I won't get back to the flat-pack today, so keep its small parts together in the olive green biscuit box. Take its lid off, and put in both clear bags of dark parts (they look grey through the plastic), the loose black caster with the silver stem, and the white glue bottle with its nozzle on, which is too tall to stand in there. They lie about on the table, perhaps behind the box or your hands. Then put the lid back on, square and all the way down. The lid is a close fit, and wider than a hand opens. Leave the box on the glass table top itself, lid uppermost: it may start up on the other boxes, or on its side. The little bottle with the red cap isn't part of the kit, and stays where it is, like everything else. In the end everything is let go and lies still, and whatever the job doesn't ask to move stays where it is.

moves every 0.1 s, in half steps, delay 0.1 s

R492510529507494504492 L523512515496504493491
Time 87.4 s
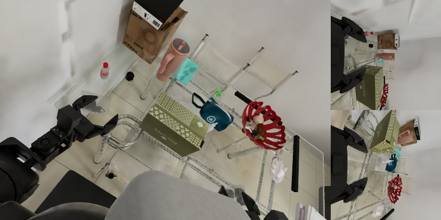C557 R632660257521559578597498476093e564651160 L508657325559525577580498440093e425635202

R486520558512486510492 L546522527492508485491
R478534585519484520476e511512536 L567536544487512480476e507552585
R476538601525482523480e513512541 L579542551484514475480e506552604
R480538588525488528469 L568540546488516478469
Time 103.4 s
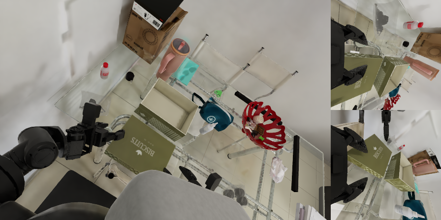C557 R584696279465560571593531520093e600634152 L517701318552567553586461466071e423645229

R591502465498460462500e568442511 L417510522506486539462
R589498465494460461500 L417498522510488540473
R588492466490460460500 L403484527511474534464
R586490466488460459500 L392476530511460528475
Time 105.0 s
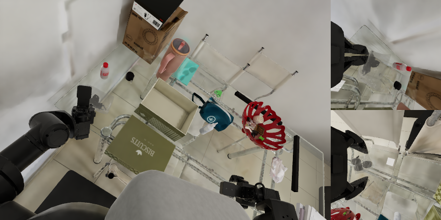C557 R657692250528596505512492599088e629605165 L484710347496574567600500506000e432650242

R540492490486484475500 L524498548
R508498500497496495500 L527500545
R499498504 L513486520
R501498504 L494474498
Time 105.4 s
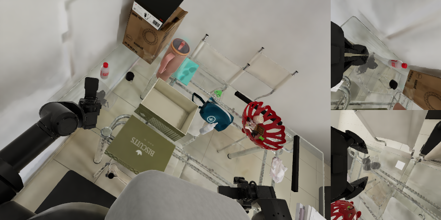C557 R662691248537593500504498600088e629605166 L488709354496575566600500506000e435651248

R501498504 L481440472502494499515
R499498504 L474414451505488497515e472492459
R499498504 L491398456511492497540e477494463
L506394471515498500534
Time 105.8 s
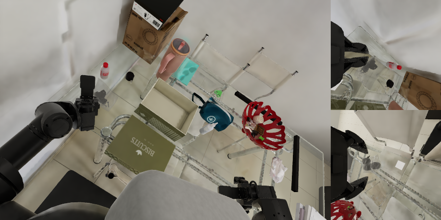C557 R662691248538593500504498600088e629605166 L485697348493573568599499511014e433651245

L538420492517504499540
L564452510517508499526
L582486502507506498531
L586504497497500495521
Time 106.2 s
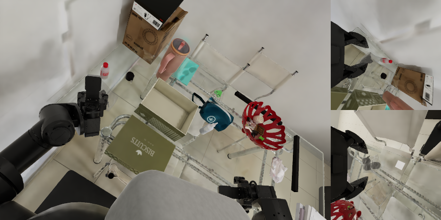C557 R662691249537593500504498600088e629605166 L494684347495565576600498508062e437652244

L583518479490490493529
L580518466488484490521
L553512473491490493514
L522504489497498497506e513502504
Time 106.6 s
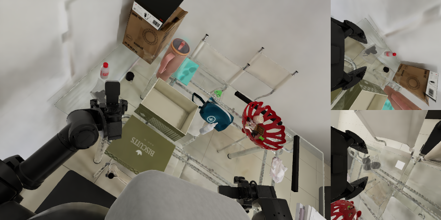C557 R662691249537593501504498600088e629605166 L507687343493570571599495515089e449655245

Le494498507
hold
hold
hold
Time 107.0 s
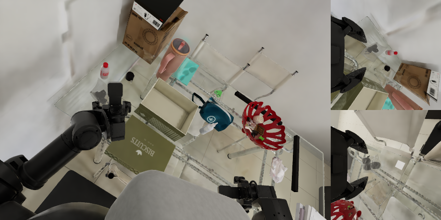C557 R662691249537593501504498600088e629606167 L509687343493571570599494516092e449655245

R504512499 L474492491506510514500
R509524498 L451482482512520524500
R516544494 L444480493519504520500
R517560490 L448484506525484513500
R518566486 L488516520507466490500
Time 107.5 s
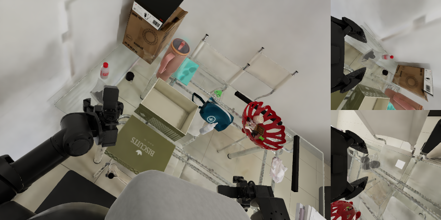C557 R664698250538593502504496600088e628609168 L497683343483558579598507516092e445654244

R518566486 L518544534488452468500
R520564489 L537552546469454456500
R518566488 L545560546456466450500
R513540491498500499460 L516552538475480470500e531496552
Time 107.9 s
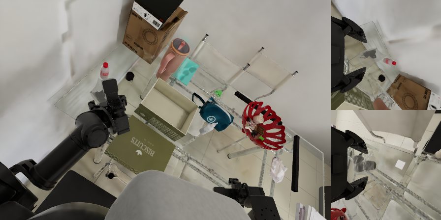C557 R668709249537593502504497600088e627613170 L503693348480575563590489541092e457656245

R505514491498500499460 L490548522494492492500e476496533
R503502497500500500460 L483556508
R501502496498500499460 L488556505
R502502494498500499460 L486556504
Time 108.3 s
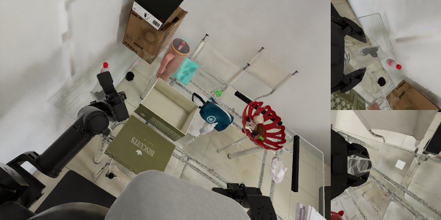C557 R669711248537593501504497600046e626615171 L503704353483580557587484547092e459655252

R500504494498500499460 L486556506e469496521
R500504494500500500460 L491534504499500502460e471496521
R500504494500500500460 L495510503501502504460
R499504496 L502498501500500500460
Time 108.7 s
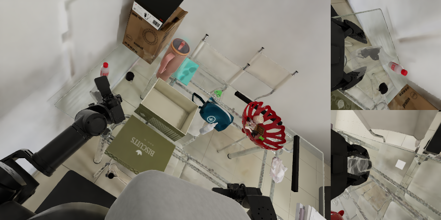C557 R669711248538593502504496600046e626615171 L501711354483581557587485548078e456655253

R499502496 L498500499500500500460
R499502496 L498502499500500500460
R499502496 L499502498500500500460
R499502496 L499502498500500500460
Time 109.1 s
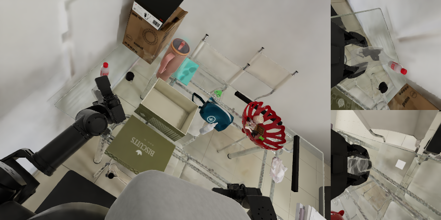C557 R669711248538593502504496600046e626615171 L501711354483580557587485548055e456655254

R499502498 L499502498500500500460
R499502498
R499502498
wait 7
R499482498
R499464498
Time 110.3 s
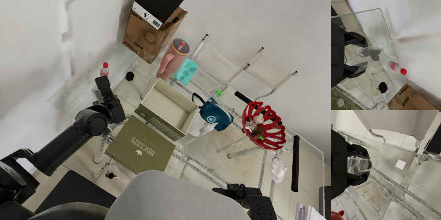C557 R669711247537593501504497600046e626614171 L501711354482580557587485548054e456655254

R489438526500490500490
R477422552501482498490 Le477494516
R462416577501472498490 Le473494522
R455416585500466500490
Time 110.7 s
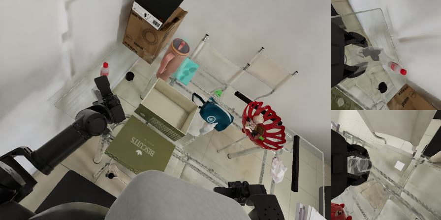C557 R662700253536593501493502600046e628611172 L501711354483580557587485547054e454654255

R447422593504466501490 L501490498
R440430595505468504490 L501476498
R434438596507470504490 L518456509500506492490
R433442600510474503490 L535440522502512484490e470488533
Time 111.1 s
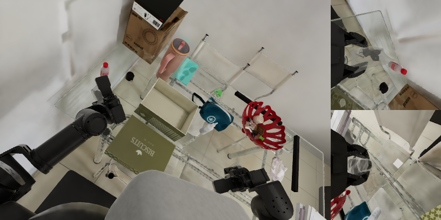C557 R652689267533594508472501596046e629612178 L502709353483581556587486547054e452654256

R429444597513474499490 L552434537505524483490e467482551
R426442594515472498490 L565436543504536485490
R427440590514470496490 L567438542504544495490
R429440590512470493490 L560434544507546504490
